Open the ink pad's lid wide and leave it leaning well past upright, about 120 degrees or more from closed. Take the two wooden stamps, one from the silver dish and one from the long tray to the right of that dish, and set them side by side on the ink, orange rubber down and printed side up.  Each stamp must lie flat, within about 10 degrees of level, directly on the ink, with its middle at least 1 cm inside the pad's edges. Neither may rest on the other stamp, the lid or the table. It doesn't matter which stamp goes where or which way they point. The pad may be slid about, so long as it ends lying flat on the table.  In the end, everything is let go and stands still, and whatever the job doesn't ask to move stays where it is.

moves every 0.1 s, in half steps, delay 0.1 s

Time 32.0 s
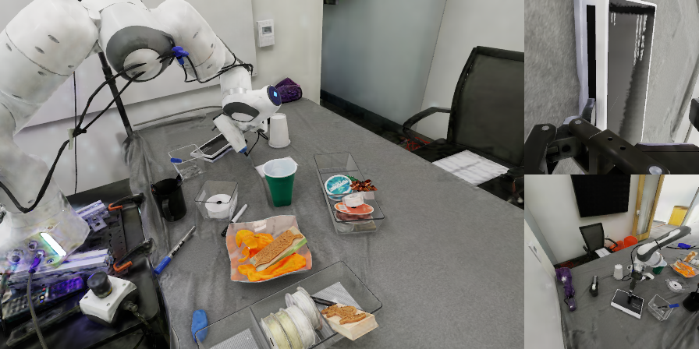C534 R446635513436563544447422534084e434519407

R493492495494500499500
R493492495494500499500
R495494495
R499498494
R501502496
R503504495
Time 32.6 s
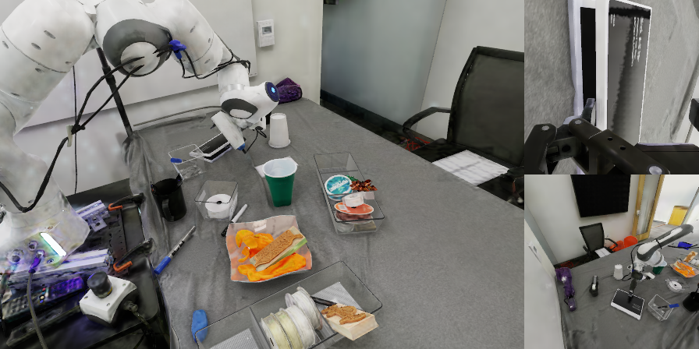C534 R445634512436564543447423536084e433517408

R502506498
R502504500
hold
hold
hold
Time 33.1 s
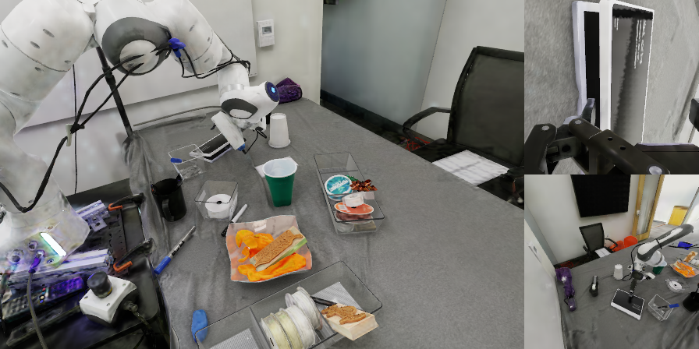C534 R446634512436565542447424537084e432517408

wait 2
R510502497502500502500
R517502492505502503500
R515506492505502503500
R512508496505500503500
R506514499505500503500
R504520501506498503500
R499520508506498503500
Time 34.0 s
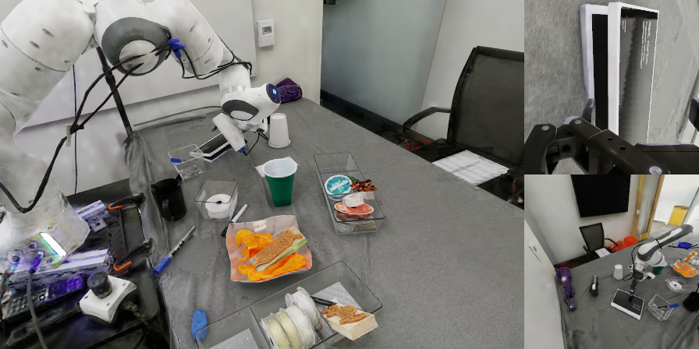C534 R447635510437565542447424538084e433517408

R494516513506498503500
R491510519506498503500
R489506524506498501500
R489498524506500501500
R491492523
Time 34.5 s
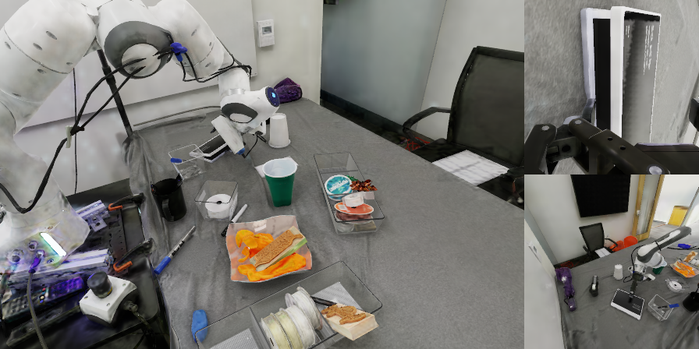C534 R445637511436564542448423537084e433518408

R493486519
R492484515
R494480513
R493476511
R493470509
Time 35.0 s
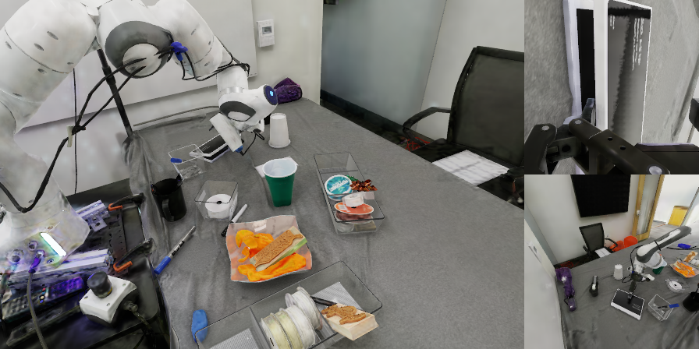C534 R443635514435563543449422536084e433518409

R491464507
R487460508
R483456506
R479450507
R475446507498500498500
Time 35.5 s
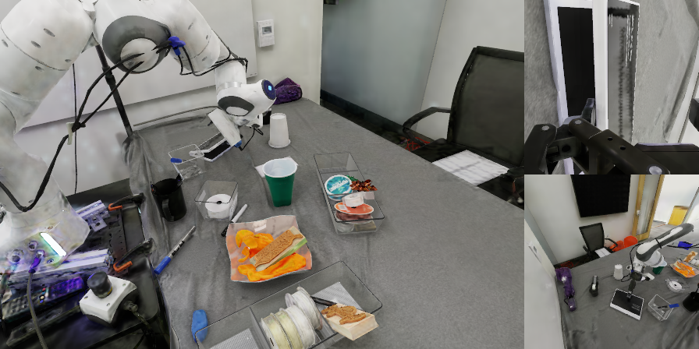C534 R442631516436563544448422535084e431515409

R467440511495500497500
R460438516495500493500
R452440521493500491500
R447444523493500491500
R441452526493502491500
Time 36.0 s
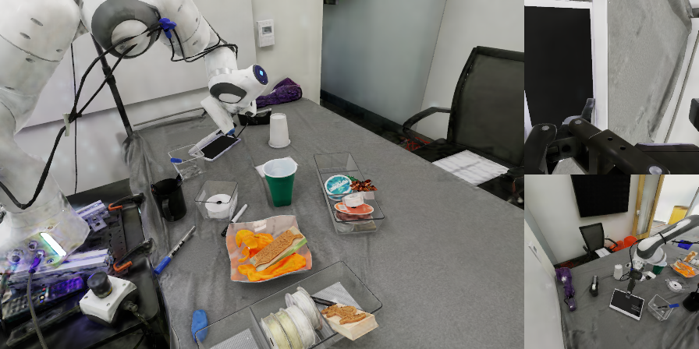C534 R437622520437565543446424536084e427508410

R439458527493502491500
R437468527493502491500
R437474529493502491500
R438482531493502491500
R436488531493500493500
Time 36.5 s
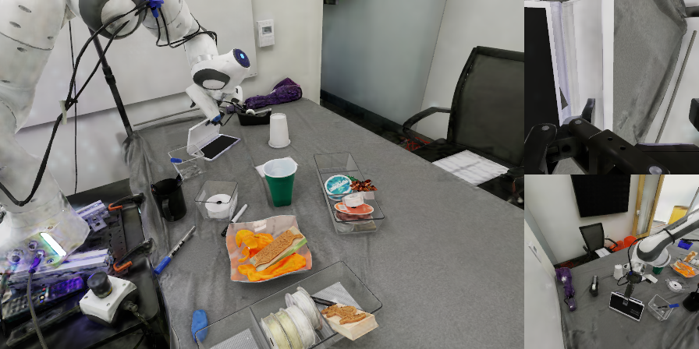C534 R426615527441570540442428539084e421501413

R436498533493500493500
R436504533493502493500
R438512535493502493500
R440518534493502493500
R444526532495500493500
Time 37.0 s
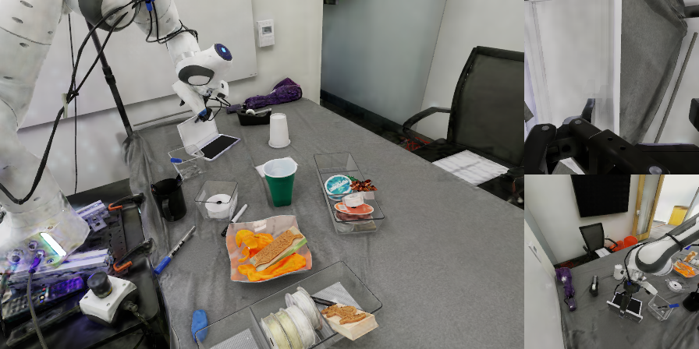C534 R414616534444573538439432541084e416500419

R448532531495500491500
R452544531493500491500
R454554533493500491500
R469546524495500495500
R484534516
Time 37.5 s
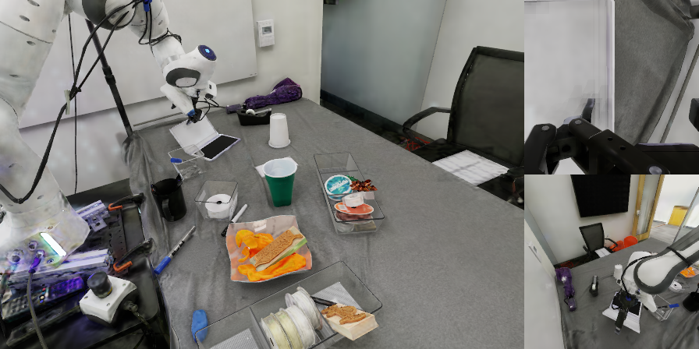C534 R404621540448577536436437543084e412500425

R512504500
R535480487
R555448474
R567422461
R570404448
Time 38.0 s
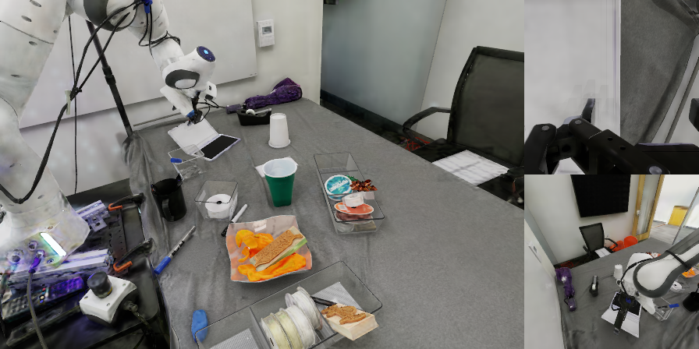C534 R407621540450578537436438545084e412500425

R567396440498494500500
R553408444498494500500
R539426448496492501500
R515454462496492503500
R500476472496492503500
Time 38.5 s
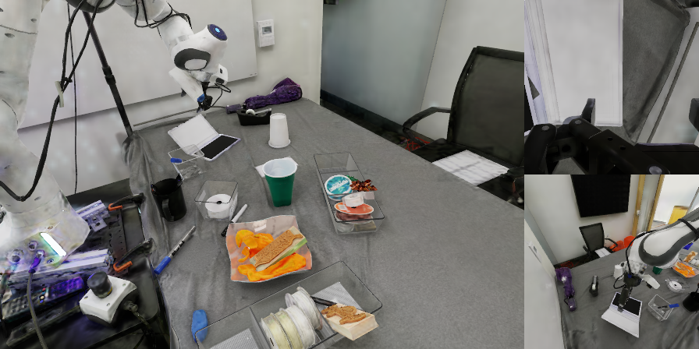C534 R420605533451579537436438545084e410492417

R491492479498494502500
R488498484499494504500
R490498483499494504500
R492496485498494502500
R496496488498494502500
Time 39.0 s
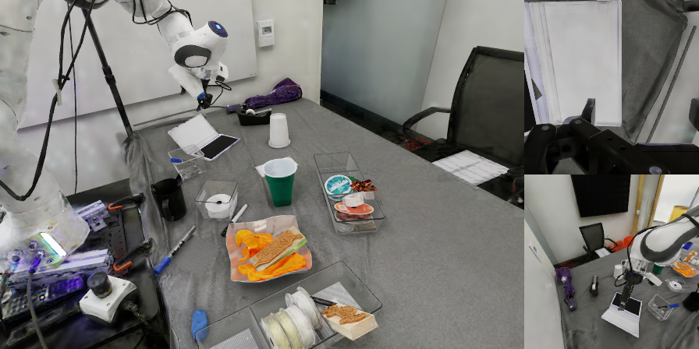C534 R420604532450578536436438545084e409491416

R499496490
R499498494
hold
hold
hold
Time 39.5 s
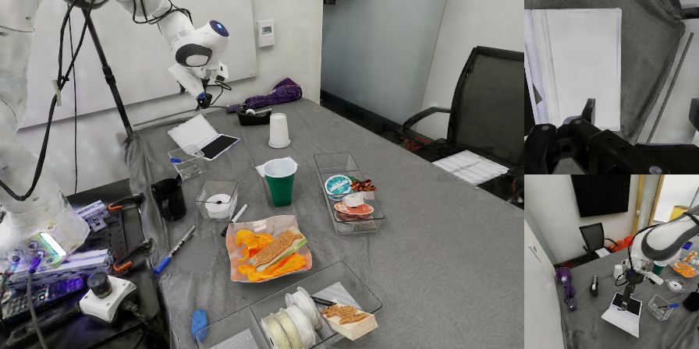C534 R419603530448578535435438544084e410491414

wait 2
R525502491500502498500e503500495
R589508456495504493500e513502480
R681516394488510484500e527502460
R777520315479516477500e537504434
R725514344481514482500e531504445
R757512281475518481500e535504431
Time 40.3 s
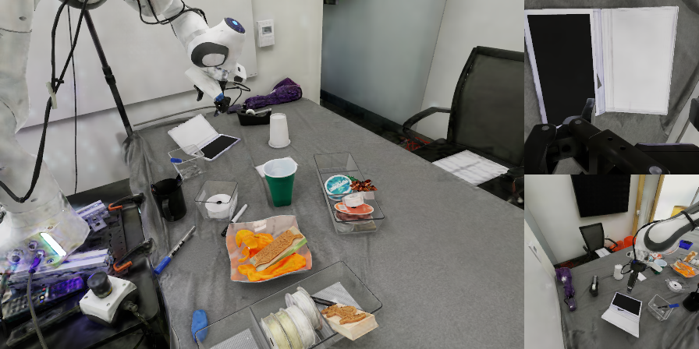C534 R445606514457585531432447551084e412491409

R662506353482512486500e520504457
R704508268469516482500e522504440
R640504331476512487500e515504460
R685500226464520485500e518504437
R626496301472516490500e512504456
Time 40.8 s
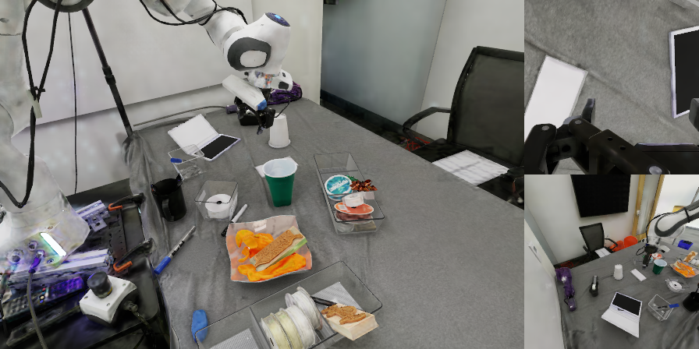C534 R483608473470593519432464565084e417491396

R647490203460522489500e511504436
R597490291473518494500e508504456
R602482214463524493500e506504441
R564486304473516496500e505504461
R561478249465520497500e503504451
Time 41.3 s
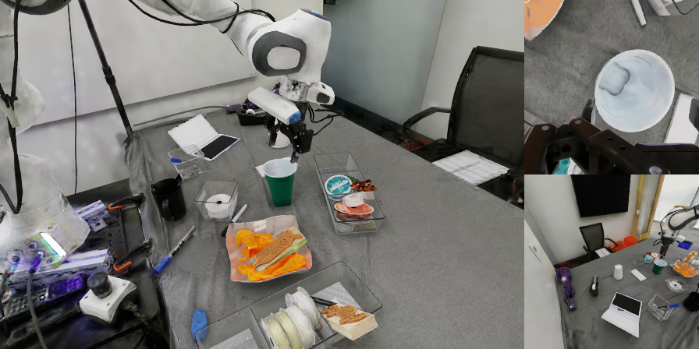C534 R506607421477597502440484578084e419491385

R544472250466522499500e502504453
R531474286470520500500e501504462
R519482370482514500500e501504478
R510492454492506499500
R507498505
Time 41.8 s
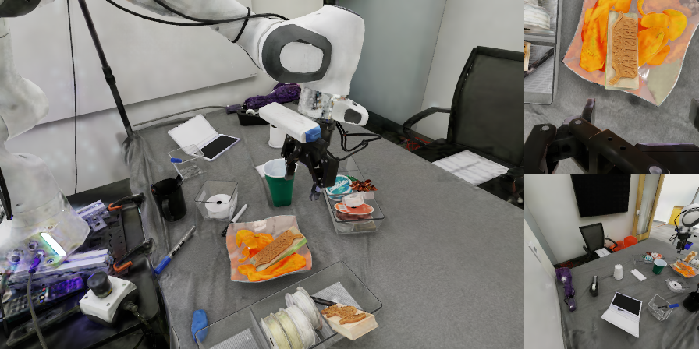C534 R513603379476596487449499586084e418491376

R507500521
R506500517
R506500513
R505500509
R505502505
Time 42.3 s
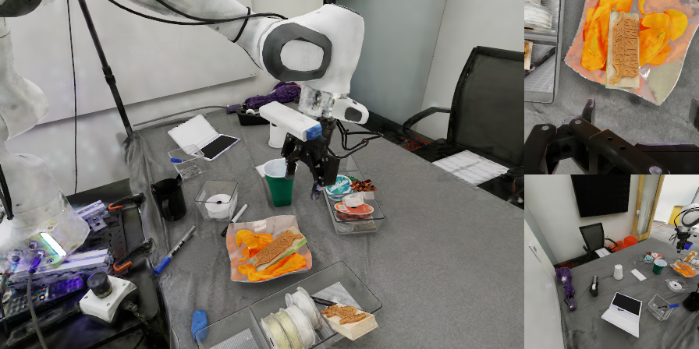C534 R513603380477596486448500586084e418491376

hold
R502502498
R502502498
hold
hold
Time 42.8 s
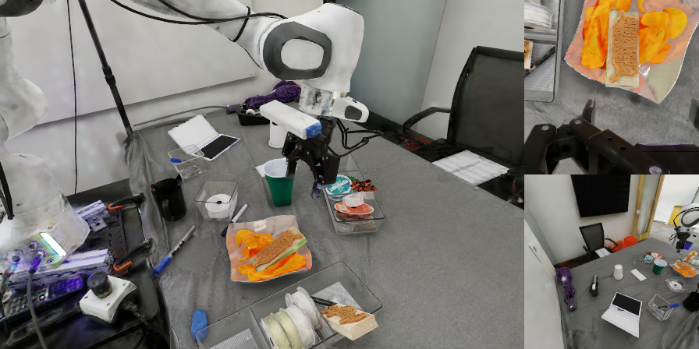C534 R513603381477596485449501586084e419491377

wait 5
R495530493500502500492
R490556487500504500492
R485582480500506500494
R483598478
R483604478501504496500
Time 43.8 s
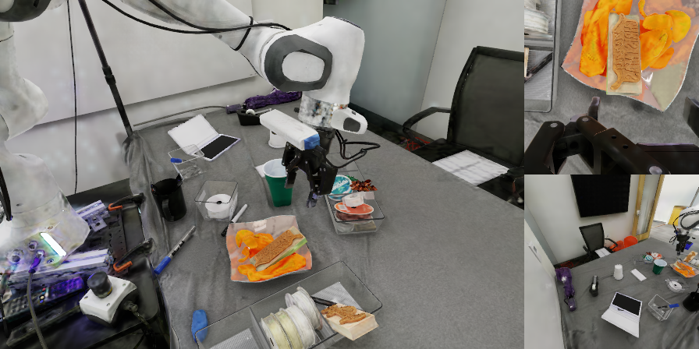C534 R511609379474596485451500587075e420493376

R483600480501504494500
R483594482501504494500
R486576486501502492500
R488560489503502492500
R491548493503500492500
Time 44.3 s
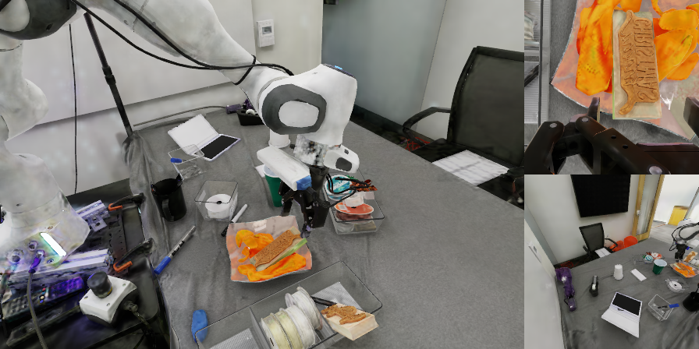C534 R508626375473595485453500588076e425498374

R491542495503500494500
R491542495503500494500
R491544495503500494500
R494534497503500494500
R497522496503500494500
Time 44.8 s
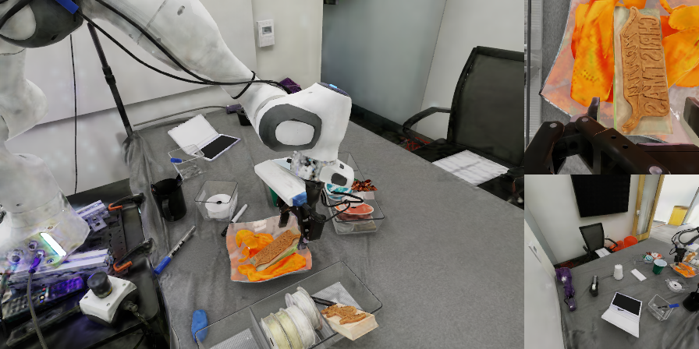C534 R506634374474595486453500588076e426501374

R500510498503500494500
R502504500503500492500
R502502500503500492460
R500502500503500494460
R496502501501500496460
